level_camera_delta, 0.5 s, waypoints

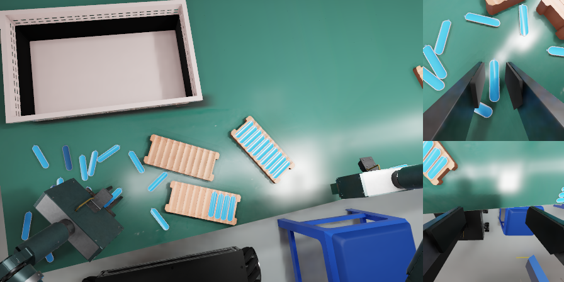R 428 681 43, 2 100 -2, 99 -2 15, 80. L -119 771 19, 36 85 38, 73 0 -69, 25. Camera 797, 14 97 20, 99 -15 0

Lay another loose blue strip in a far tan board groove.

R500500500 L501510500500499499494
